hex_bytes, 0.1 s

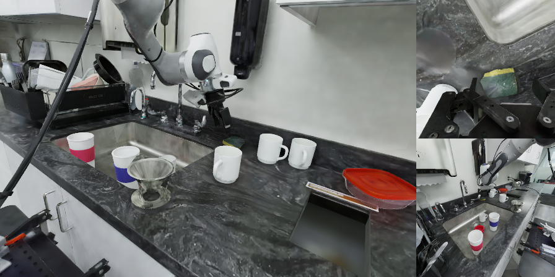R 77 276 825, 31 94 12, -38 1 92, 84. Camera 498, 3 36 93, 100 -8 0

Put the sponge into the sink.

7FB7FF803800800800012
